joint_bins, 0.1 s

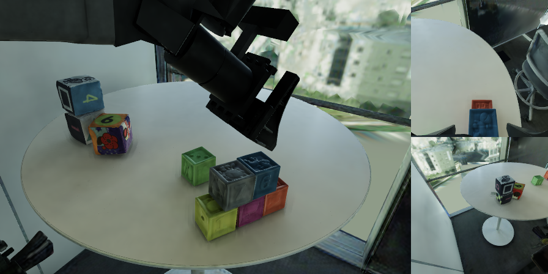R joints -27 122 118 -33 0 0, 512 -264 166, 71 -36 -61, -46 -89 0, 74. Camera 149 -409 374, 73 48 -49, 56 -83 2

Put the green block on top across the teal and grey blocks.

138 121 109 137 131 131 255
